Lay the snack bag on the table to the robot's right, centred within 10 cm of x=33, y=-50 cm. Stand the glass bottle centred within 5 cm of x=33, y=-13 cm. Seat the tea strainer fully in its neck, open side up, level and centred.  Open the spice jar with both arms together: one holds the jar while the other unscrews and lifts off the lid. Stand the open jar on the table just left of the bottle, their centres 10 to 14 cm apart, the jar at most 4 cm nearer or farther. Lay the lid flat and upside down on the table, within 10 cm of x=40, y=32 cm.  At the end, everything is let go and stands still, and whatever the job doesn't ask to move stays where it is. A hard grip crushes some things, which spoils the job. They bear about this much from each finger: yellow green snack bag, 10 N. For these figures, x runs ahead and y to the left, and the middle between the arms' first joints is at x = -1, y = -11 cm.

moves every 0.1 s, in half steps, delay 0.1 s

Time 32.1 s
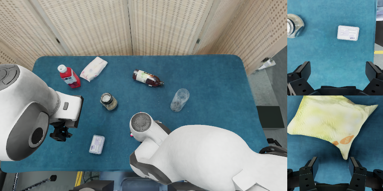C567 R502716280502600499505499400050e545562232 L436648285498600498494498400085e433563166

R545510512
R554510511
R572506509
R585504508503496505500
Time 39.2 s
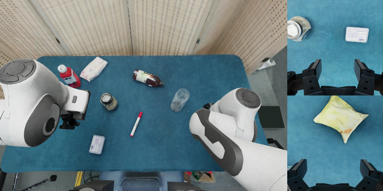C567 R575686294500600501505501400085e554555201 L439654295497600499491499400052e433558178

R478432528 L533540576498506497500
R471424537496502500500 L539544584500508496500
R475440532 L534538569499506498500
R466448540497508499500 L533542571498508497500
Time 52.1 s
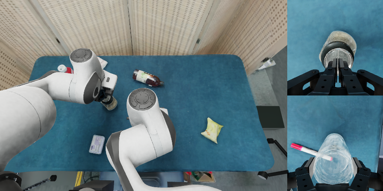C567 R501677282500600495498495400058e547556192 L452689330499600499480499402003e438560232

R509502518511502498490
R509500518511502498490
R509500518511502498490
R509500518511502498490
R509500518511502498490
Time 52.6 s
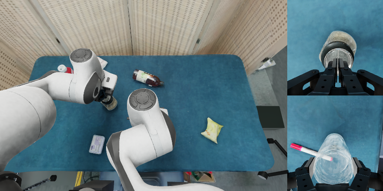C567 R501678282500600496498496400058e547556192 L452689330499600499480499402003e438560232

R511500517511502498490
R512500511508502497490
R511498507
R511498503
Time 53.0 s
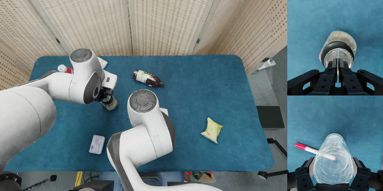C567 R501678284499600499497499400058e546556192 L452689330499600499480499402003e438560232

R510498501
R509498499
R506498499
R503498498
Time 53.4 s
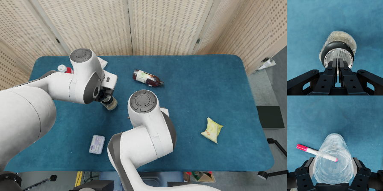C567 R502678284500600500497500400058e546556192 L452689330499600499480499402003e438560232

hold
hold
hold
hold
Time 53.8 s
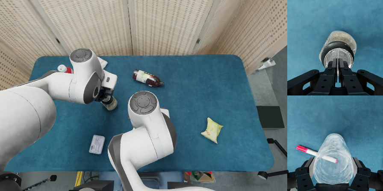C567 R502678284501600500497500400058e546556191 L452689330499600499480499402003e438560232

hold
R498498501500500500522
R498498501500500500522
R498498501500500500522
R498498501498500501515
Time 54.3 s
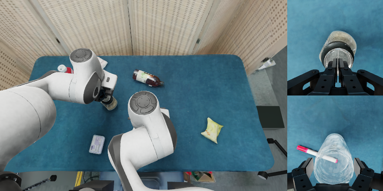C567 R502678284501600501497501400069e546556191 L452689330499600499480499402003e438560232

R497502499498500501507
R499504498
R499504498
R499504498
R499504498
R498504497
R499504498
R499504498
R497504499
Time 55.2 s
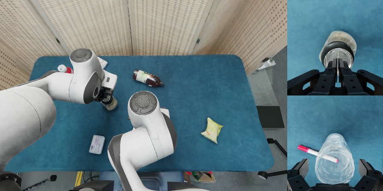C567 R502677284501600501497501400080e546556190 L452689330499600499480499402003e438560232

R497502499
R497472499
R498444501
R517422513 L502474499
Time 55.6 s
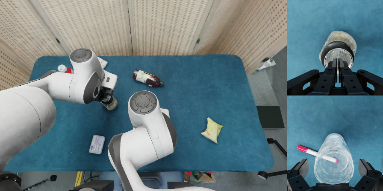C567 R502677284501600500497500400080e546556191 L452689330499600499480499402003e438560232

R535408523501502502500 L502448499
R559428534503504501500 L511430491
R575454540502504499500 L522424486
R587478545501504497500 L529426479
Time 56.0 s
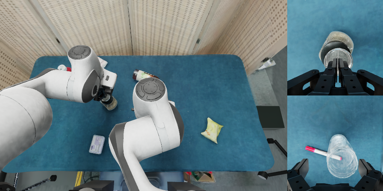C567 R508666290499600500492500400080e547556188 L453682329499600499479499402003e437558227

R571490534 L526446481
R569494535499502498500 L538456469498498501497
R568496540499502498500 L549464458
R575496548499502498500 L563464446
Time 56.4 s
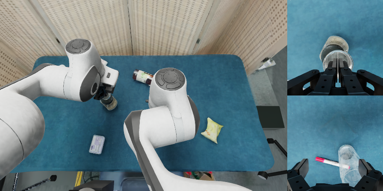C567 R519666296500600500487500401080e547556189 L458673325499600498478498402002e438556220

R561496542 L555470452498496501498
R562498546500500500500 L555468449
R564498550500500500500 L556464446
R573498556500502500500 L560460441498496501498
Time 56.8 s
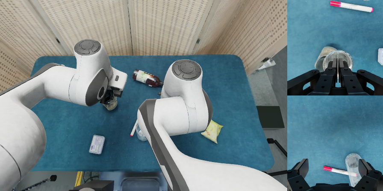C567 R529665302500600500483500401080e548555194 L467668318499600497478497402002e438555214

R560498550 L549468450
R562498551500500500500 L551466449
R564498554502502499500 L553464448
R570498560502502499500 L559462444498494501498
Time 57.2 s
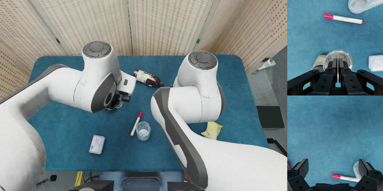C567 R538665307500600499479499402080e550555199 L474663311499600496478495403002e438555208

R558498551 L550468452
R560498554503500501500 L554472450
R564498557502500499500 L557476448
R573498563502502499500 L564476441500496500498
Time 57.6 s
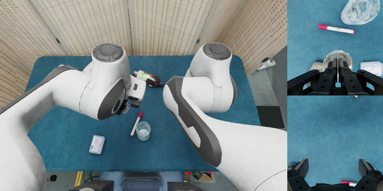C567 R548665314500600499475499403080e552555205 L482658304498600494478494403002e438554202

R560498554 L553482453
R536498539 L555490449
R515498524 L559498447
R501496513502494499500 L563504442
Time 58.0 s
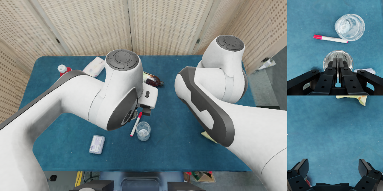C567 R557666320500600499472499404080e555555211 L492656295498600494478494403002e438555197

R498492508502492499500 L551504454
R497492507503494498500 L544512461
R496492505502494499500 L533518470
R497496502 L529522475
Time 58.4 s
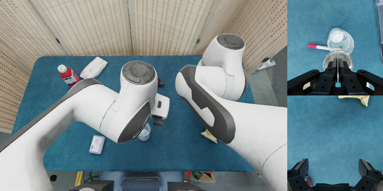C567 R557666321500600499473499404080e555555212 L499657289498600493478493403002e439555195

R496498500 L525520484
L520522494503496498498
L515524502505496497498
L513526506505496497498
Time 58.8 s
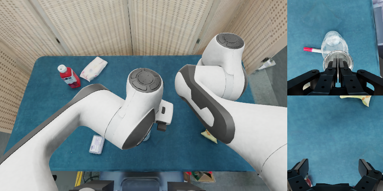C567 R557665321500600500475500403080e555555212 L501659285497600492478492403002e439555195

L513528506504496495498
L514528508502496496498
L516528507
L517528508
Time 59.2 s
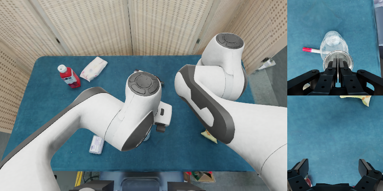C567 R557665321500600500475500403080e555555212 L500662285497600493479492403002e439555195

L517522508
L517516508
L518512510
L518510510505498497498
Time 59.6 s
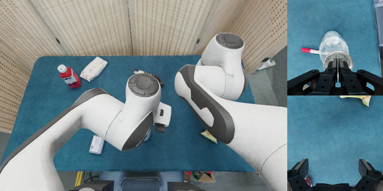C567 R557665321500600500475500403080e555555212 L500664285497600492479492403002e439555196

L518510510505498497498
L513510506
L508508505
L502504503
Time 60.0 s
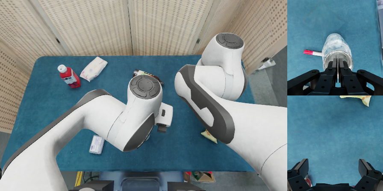C567 R557665321500600500475500403080e555555212 L503665286499600494480494402002e440555197

hold
L497498502
L497496502
L497496502
